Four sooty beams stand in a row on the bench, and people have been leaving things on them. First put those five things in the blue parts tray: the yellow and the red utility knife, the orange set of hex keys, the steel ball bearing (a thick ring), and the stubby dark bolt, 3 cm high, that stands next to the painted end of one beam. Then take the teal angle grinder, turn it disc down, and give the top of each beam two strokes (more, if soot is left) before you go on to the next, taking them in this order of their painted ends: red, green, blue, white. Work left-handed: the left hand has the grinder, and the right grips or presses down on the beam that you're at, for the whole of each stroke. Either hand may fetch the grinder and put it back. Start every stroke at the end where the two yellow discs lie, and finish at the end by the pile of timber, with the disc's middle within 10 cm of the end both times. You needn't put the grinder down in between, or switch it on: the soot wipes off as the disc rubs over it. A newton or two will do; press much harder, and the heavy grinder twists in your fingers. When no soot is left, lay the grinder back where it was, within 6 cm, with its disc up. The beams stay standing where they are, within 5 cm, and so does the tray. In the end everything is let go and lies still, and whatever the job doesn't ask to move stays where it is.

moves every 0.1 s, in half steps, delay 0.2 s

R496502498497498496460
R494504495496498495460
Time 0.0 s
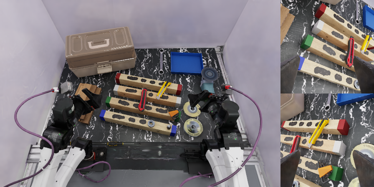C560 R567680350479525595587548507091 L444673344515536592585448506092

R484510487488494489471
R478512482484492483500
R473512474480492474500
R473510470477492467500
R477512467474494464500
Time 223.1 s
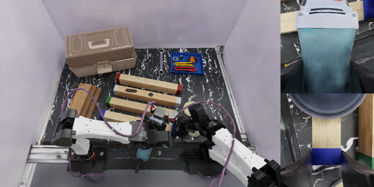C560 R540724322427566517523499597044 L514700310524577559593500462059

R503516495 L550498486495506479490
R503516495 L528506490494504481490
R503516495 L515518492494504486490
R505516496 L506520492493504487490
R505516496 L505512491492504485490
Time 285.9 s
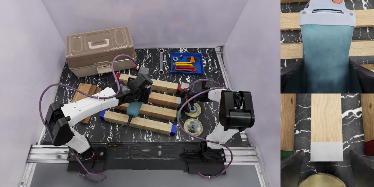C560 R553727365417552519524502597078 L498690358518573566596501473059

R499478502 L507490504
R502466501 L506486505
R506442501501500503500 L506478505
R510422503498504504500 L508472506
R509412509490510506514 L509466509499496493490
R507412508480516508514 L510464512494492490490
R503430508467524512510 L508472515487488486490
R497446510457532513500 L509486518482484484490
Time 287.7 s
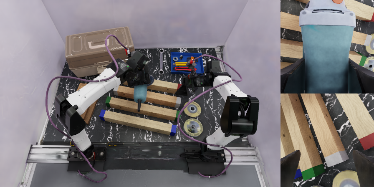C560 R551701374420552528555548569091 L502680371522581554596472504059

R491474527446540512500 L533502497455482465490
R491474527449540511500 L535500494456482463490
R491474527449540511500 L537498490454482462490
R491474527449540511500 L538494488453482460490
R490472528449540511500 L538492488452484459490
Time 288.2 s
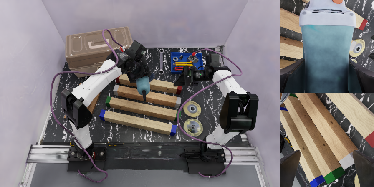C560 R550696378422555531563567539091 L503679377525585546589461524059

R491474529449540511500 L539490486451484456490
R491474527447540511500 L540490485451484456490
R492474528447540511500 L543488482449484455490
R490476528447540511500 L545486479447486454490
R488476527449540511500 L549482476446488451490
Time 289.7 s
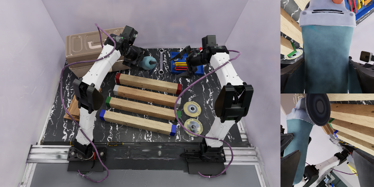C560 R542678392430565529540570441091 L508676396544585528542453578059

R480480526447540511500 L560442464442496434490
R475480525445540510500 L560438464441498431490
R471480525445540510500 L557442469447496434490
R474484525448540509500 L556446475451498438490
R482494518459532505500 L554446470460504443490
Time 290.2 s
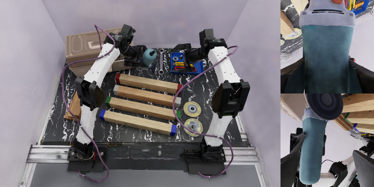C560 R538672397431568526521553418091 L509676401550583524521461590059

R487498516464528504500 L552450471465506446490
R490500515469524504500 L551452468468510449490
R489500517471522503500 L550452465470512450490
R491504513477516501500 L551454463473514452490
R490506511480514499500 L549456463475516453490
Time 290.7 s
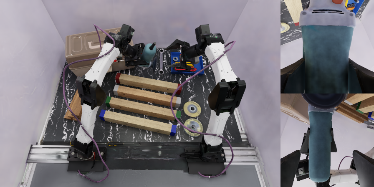C560 R534668400432569523505536407091 L509677406552582525506467594059

R490506511485512499500 L546454463479516455490
R491508509487510500500 L545456467481516458490
R493508510488508501500 L545460467481516458490
R496508512489508499500 L544462464480518460490
R499510511492506498500 L545462462480520460490
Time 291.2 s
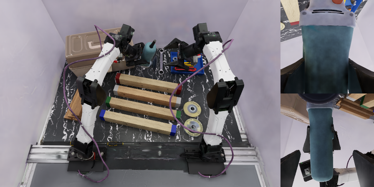C560 R532667400432570521499528404091 L510677407552581526501469595059

R498508508495504497500 L544462460482520461490
R499510506495504497500 L544460460482520461490
R499510506 L544454460483520459490
R501510507 L545452458485522460490
R500506504 L543454457485522460490
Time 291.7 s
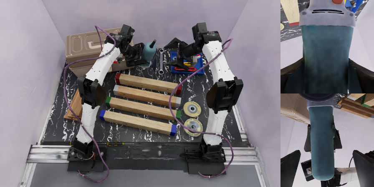C560 R531667401432571521497526403091 L510678408552581526499470595059

R501504503 L543454457485522460490
L545454458486524461490
L545456458487524464490
L543458457489524465490
L541460461490522468490
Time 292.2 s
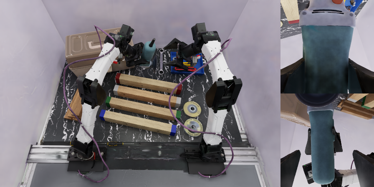C560 R531669402433572521496524403091 L509678408553581525498472596059

L537462463491520470490
L531458467493518474490
L529458470495516475490
L527460474496514478490
L523464478497512480490
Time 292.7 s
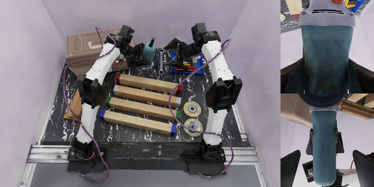C560 R531669402433572521496524403091 L512678406559578520500476597059

L519466481499510484490
L515470485500508487490
L513474489501506489490
L508476493502506492490
L508478493502504492490
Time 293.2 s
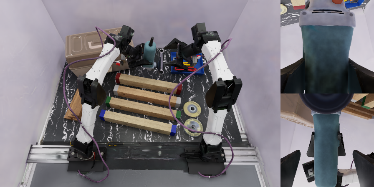C560 R531669402433572521496524403091 L514676404564575516502478598059

L505478494502504492490
L505478494502504492490
L505480494502504492490
L508480493502504492490
L508480493502504492490
L505480494502504492490
L505482494501504494490
L505486494501504494490
L508490493499504493490
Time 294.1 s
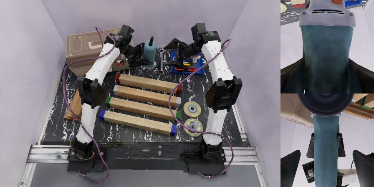C560 R531669402433572521496524403091 L514675404565575516502477597059

L507492495498504495490
L507494495498504495490
L506496497498504495490
L506496497498504495490
L506496497498504495490
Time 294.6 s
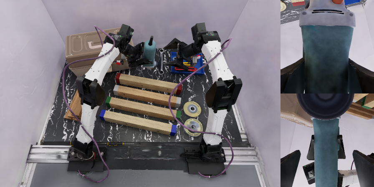C560 R531669402433572521496524403091 L514674404565574517502476597059

L506496497498504495490
L506496497498504495490
L506496497498504495490
L509496496498504495490
R490488497500498504500 L505494498499502497490
R480480494500498509500 L504494502501500498490
R457460491499494515500 L501496503
R439446488498492521500 L502506501
R446450492499494520500 L502510501
R440458493494494520500 L503510499
R444474500491496518500 L502510501
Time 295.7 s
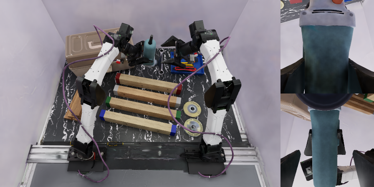C560 R525662401429568521498528404091 L514671404566573518501474597059

R448476504493498517500 L500512500
R448486504493498512500 L500512500
R453496507494500511500 L503512499
R459500514498500508500 L503512499
R463508514499500506500 L503512499
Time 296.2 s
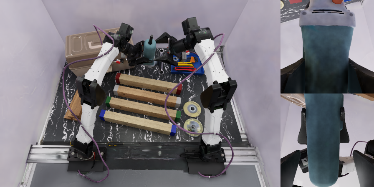C560 R515656399424562518499527404091 L514671404566573519501474597059

R469514515 L500510500
R476518516 L500510500
R479522518 L500510500
R482526518495502502500 L503510499
R483532516493502501500 L503510499
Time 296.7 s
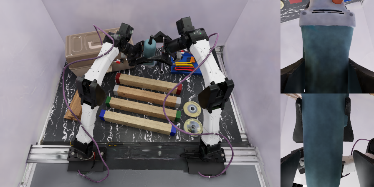C560 R509654399422560518500529404091 L514671404566573519501474597059

R484536514492502498500 L501510498
R486534513492502498500 L500510500
R491534513492502498500 L500510500
R496532516492504498500 L501510498
R499530515495504497500 L501508498
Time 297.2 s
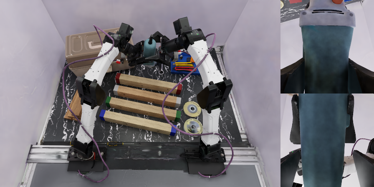C560 R506654399421559517500528404091 L514671404566573519501474597059

R499528515495504497500 L501508498
R500530513495502497500 L501508498
R500528513495502497500 L501508498
R502526510495502497500 L503508499
R502516505 L503508499
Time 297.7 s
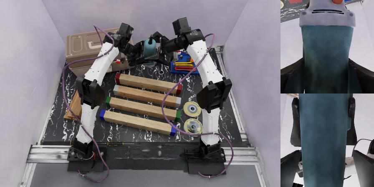C560 R506655399421559517500528404091 L514671404566573519501474597059

R504504502498502499460 L501508498
R502500501501502498460 L502506501
R502498501501502498460 L502504501
R502498496500500500460
R502498496500500500460
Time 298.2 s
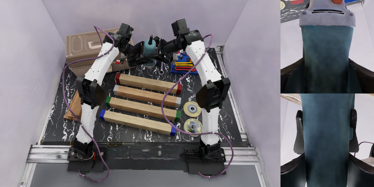C560 R506658401422560517499526403055 L514672404565574518501476597059

R502498496500500500460
R502496496
R502494496 L503496504
R502494496 L503496504
R502494496 L503496504
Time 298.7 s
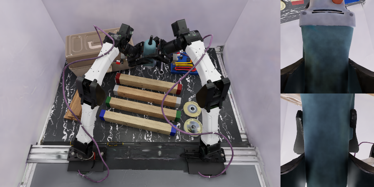C560 R506659401422560517499525403055 L514673404565574517501476597059

R502494496 L504496502
R502492496 L502494501
R502492496 L502494501
R502492496 L501494503
R502492496 L502494501
R502492496 L502494501
R502492496 L502494501
R502492496 L502494501
R502492496 L502494501
R497468494510496507490 L494520499495498506490
R493448492516492513490 L488540496489496512490
R489432492520490517490 L484556496485496519490
R489432492522490518490 L484556496485496519490
R489432492522490518490 L482556495485496519490
R489432492523490517490 L482556495486494518490
R488432489523490517490 L483556493486494518490
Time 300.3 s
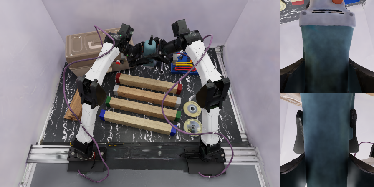C560 R506659401422560517498525403055 L514673404565574517502477597059

R487432491523490517490 L482556495486494518490
R487432491523490517490 L482556495485494519490
R489434492521490516490 L482554495486494518490
R489434492521490516490 L482554495486494518490
R489436492521490516490 L482554495486494518490
R489436492521490516490 L482552495486496518490
R489438492521492516490 L482552495486496518490
R489438492521492516490 L482550495486496518490
R489440492519492515490 L485548494487496516490
R490440493519492515490 L485548494487496516490
R490440493519492515490 L485548494487496516490
R490442493519492515490 L485546494488496514490
R492444494518494514490 L485544494488498514490
R491444495518494514490 L487542495489498512490
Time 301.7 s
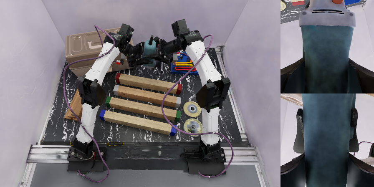C560 R506659401422560517499526403055 L514673404565574517501477597059

R491444495518494514490 L489540494489498512490
R491446495516494513490 L491538495490498511490
R491446495517494516490 L491536495493500510490
R493444496515494515490 L496530495494502508490
R493444496515494515490 L499526497495504504490
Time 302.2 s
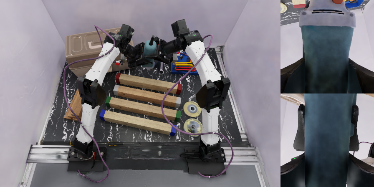C560 R506659401422560516500526403055 L513674404562577516500479598059

R495456497511496513490 L504514497498504499490
R496466500509498509490 L504504500502506496490
R497472501507500508490 L509496500503506495490
R497476501505500507490 L511488501506506492490
R499482502503500506490 L512480502507506490490
R499486502503500504490 L514476503508508489490
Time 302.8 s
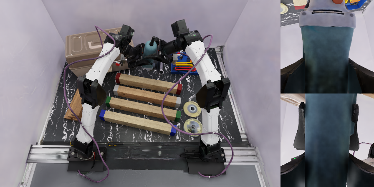C560 R506660400423561516500525403055 L513675403562577516500480598059

R499490502501500503490 L514468503511508488490
R501496503499502502490 L516462504512508486490
R501498503 L516460504513508484490
R501496503 L516460504513508484490
L516462504512508486490
R501496503 L514462503512508486490
L514462503512508486490
L514464503512508486490
L514464503511508488490
L514466503511508488490
L514466503511506488490
L510470503510506489490
R498504504 L510474503509504491490
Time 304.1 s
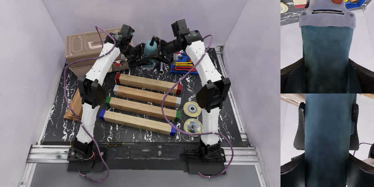C560 R506659400423562517499526403055 L514675403563576515501480598059

R496508503 L505478503508502493490
R496508503 L505480503507500495490
R496510503 L505482503505500496490
R496512503 L504484502
R496512503 L502484501
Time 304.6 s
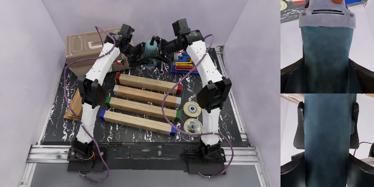C560 R507658400423561518498527404055 L514673404565574516502478597059

R495512502 L502484501
R495512502 L502484501
R496512503 L502484501
R496510503 L502484501
R495512502 L502486501
R495514502 L502488501
R496516503493498501490 L500492500
R497516501493498501490 L500492500
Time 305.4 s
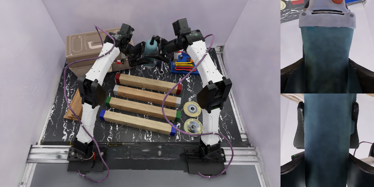C560 R506657401423560519498528404055 L514673404566574517502476597059

R497518501492498498490 L501494498
R497518501494498499490 L503494499
R497518501494500499490 L503494499
R497516501494500499490 L502494501
R497516501494500499490 L502494501
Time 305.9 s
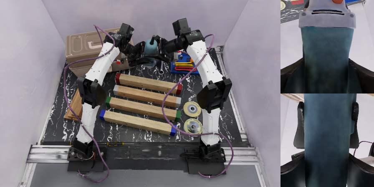C560 R506657401422560519498528404055 L514672404565574517502476597059

R497516501494500499490 L502494501
R497516501494500499490 L503496499
R497516501494500499490 L502496501
R497516501494500499490 L502496501
R497516501 L502496501
R499516502494500499490 L502496501501500498533
R499514502 L502496501501500498533
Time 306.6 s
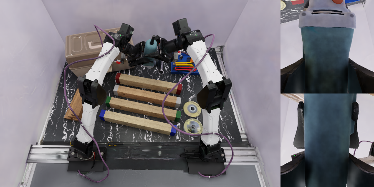C560 R506657401422560519498528404055 L514672404565574517502476597059

R497514501 L502496501501500498532
L488524493494498511500
R504478497511498501490 L483532493493496514500
R505470496512498502490 L485530494493496512500
R505472498512498502490 L487530495495496513500
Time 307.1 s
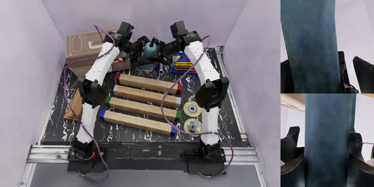C560 R505662401423562514497520402055 L517668405571568518502473596091

R510472498512498502490 L477528497496498512500
R513472500512500502490 L467524498496498512500
R526474498512500502490 L445522498495500509500
R540476496512500499490 L419518503498500508500
R564482491514496496490 L396516500500502509500
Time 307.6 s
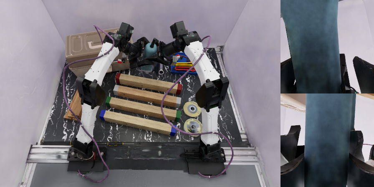C560 R505663400423562514499521402055 L516669404569570518501475597091

R589480486517494493490 L392510495503506508500
R583474485517494493490 L419508491503510506500
R590480475516492490490 L440510482507516508500
R588480462517490489490 L456518472507520513500
R589484452518486487490 L459522467506524514500
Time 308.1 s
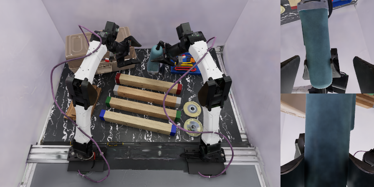C560 R515668402426566514503523403055 L498669406565572522499471596092

R594488446517484484490 L457518466511524517500
R599488441516484482490 L455518470514524521500
R605490442518484478490 L457518466516526524500
R582484448516488482490 L467518473512520520500
R583490446513488480490 L467524473511520522500
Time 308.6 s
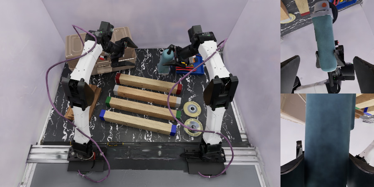C560 R530673399430570513512529405055 L492669403563574522512463592092

R582496444511486479490 L462528473510520523500
R592504437510484476490 L458528473513522527500
R573500439504488480490 L462526478510518523500
R582504439503490477490 L462524478510518523500
R585506436503488477490 L461526475512520524500
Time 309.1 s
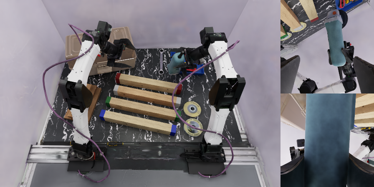C560 R544676397435574515522538410055 L488668399558578524526454585092

R594510434504486475490 L458528473514522525500
R576502436502488479490 L462526478511518522500
R580504434500488478490 L461522480513518523500
R580508429500486478490 L461522484515520524500
R588510427501484476490 L457524482517522527500
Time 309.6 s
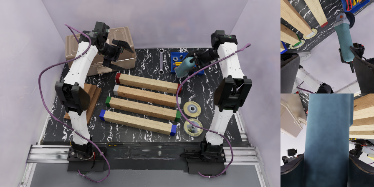C560 R557680395441579517530541414055 L485669395554580526538450578092

R569502430497488480490 L464524488513518523500
R575504431498488478490 L462524487515518524500
R580508429499488477490 L462522487517520523500
R587514424500486475490 L458524485518522525500
R570510431495490479490 L464520490516518522500
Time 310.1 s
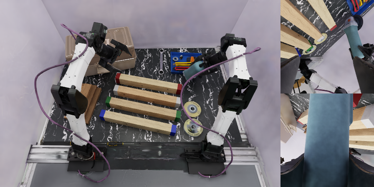C560 R571685392448583519540544419055 L480669391548583529551447567092

R575522435494490477490 L462518491519520524500
R576532438495490475490 L458522489522524527500
R566532440493490478490 L458524489520522526500
R559542443491492479490 L455520487525526529500
R558552449489494478490 L450518487528528533500
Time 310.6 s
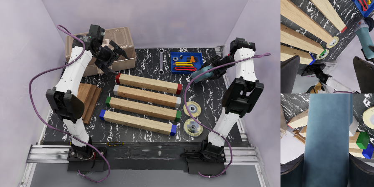C560 R582689387453586522548546425055 L475669387543584534563445555092

R547552454488498480490 L444522482532532537500
R538552457484500483490 L441520483534534538500
R532546460481504485490 L441520483536536539500
R529540461477506488490 L441518487538536540500
R528536460474506489490 L442520490537536542500
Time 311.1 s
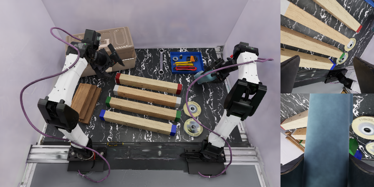C560 R587693385455586526554549431055 L468669381536583543579448533092

R526534459474506489490 L442520490537536542500
R526534459473508491490 L441520492537536542500
R524534458473508491490 L441520492537536542500
R523532460473508491490 L443518493537536542500
R520526463475506491490 L445516493537536542500
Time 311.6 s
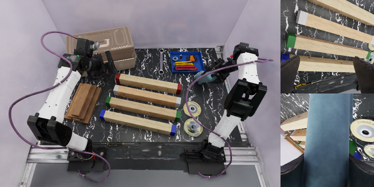C560 R588694385457586526555548432055 L460669374531578554591460505092

R509510475482504495490 L460516504525526534500
R496500486491500500490 L461516506524524531500
R492500489490500502490 L466516509521522529500
R494500490492500503490 L463524506518522530500
R495500488492500503490 L471518507513516523500
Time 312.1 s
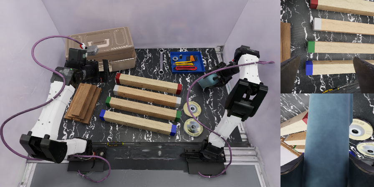C560 R591698382462590521555541427054 L454668369529571564595475484092

R495500488492500503490 L477514510512514520500
R496500491492500503490 L478516511510514519500
R497500494493500501490 L477520508510514519500
R496502495 L477518506509514518500
R496502495 L480516508510514516500
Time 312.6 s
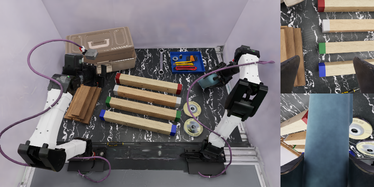C560 R591697381462590520556540427054 L449669367528567569595488473092

R497504496 L485516508508514515500
R496504495 L489520512504512514500
R496504498 L493520514500508509500
R497504496 L493520517499506506500
R497504496 L496520516497504505500
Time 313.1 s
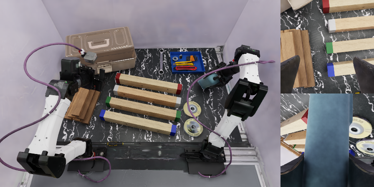C560 R592697381462590519555539427054 L446669365527564572594497467092

R497504496 L496520516495504504500
R497504496 L497518514495504504500
R497502496 L497518514495502504500
R497502496 L497516510
R497502496 L500510504
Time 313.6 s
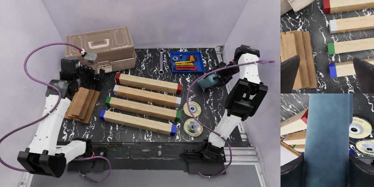C560 R591697381462590519556539427054 L446670367528564572594499465092

R497502496
R497502496
R497502496
R497502496
R504506505505500496490
R510510512513498489490
R518516518524494481490
R525520522535490471490
R537520528547488462490
